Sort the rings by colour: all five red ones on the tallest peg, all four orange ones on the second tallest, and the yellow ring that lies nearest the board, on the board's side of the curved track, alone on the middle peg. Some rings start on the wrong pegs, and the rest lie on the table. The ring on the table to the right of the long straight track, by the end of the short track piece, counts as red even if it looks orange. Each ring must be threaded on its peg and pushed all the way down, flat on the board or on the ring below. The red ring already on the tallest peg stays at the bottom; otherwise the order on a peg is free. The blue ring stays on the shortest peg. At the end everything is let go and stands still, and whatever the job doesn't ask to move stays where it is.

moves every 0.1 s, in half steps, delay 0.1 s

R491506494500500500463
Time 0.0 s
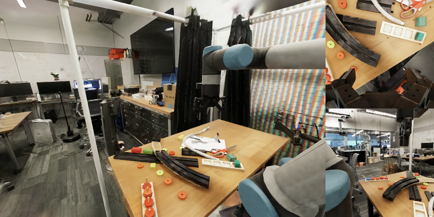C514 R555556393501600499600499500085

R482512489500500500463
R452528473500498500464
R430542459500498500480
R402560440498494500500
R393568434498492500500
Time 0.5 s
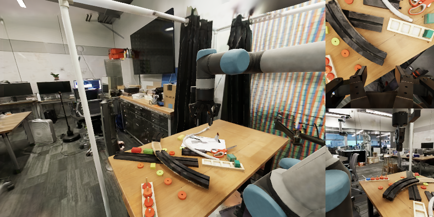C514 R543562386501600500600499502048

R384574430498490500500
R384574430500490500500
R385576427500488498500
R388576429500486498500
R390580430498486498500
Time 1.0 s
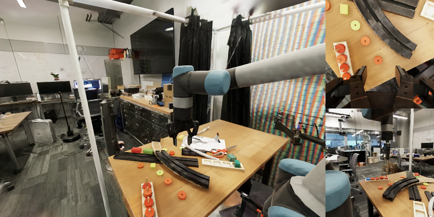C514 R516578370501600500599499511048

R391580434498488500500
R397584435498490500500
R400586439500492500500
R414590446
R425592454
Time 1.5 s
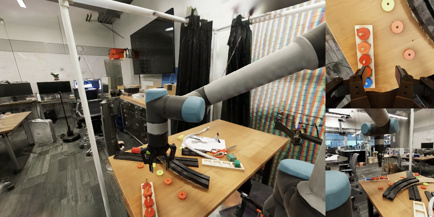C514 R494595358500600500598500518048

R456574472
R476556482
R494532493
R499524494
R502512498
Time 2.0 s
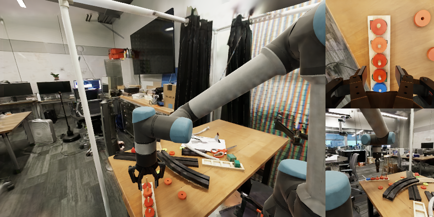C514 R485608353500600500598500519048

R504508497
R505506497
R504506497
R504506497
R504504497
R504504499
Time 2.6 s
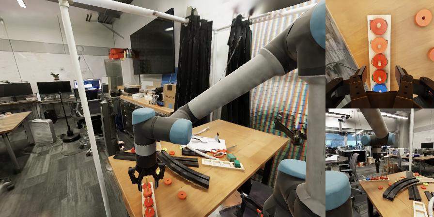C514 R486609353500600500598500519048

hold
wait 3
R495514497
R491528496
R493556497
R498574498
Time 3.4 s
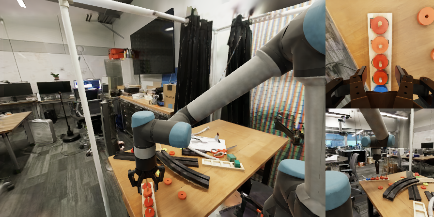C514 R485613352500600500598500519048

R502568500
R500550500
R500528500
R500520500
R500508500
